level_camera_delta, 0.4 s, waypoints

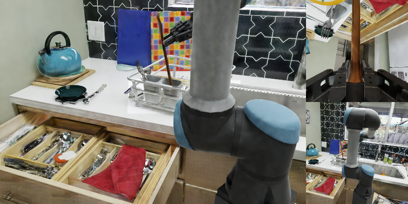R 49 213 930, -85 50 -15, 21 7 -98, 21. Camera 749, 0 43 90, 100 0 0

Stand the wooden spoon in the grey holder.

R515567506500500500484
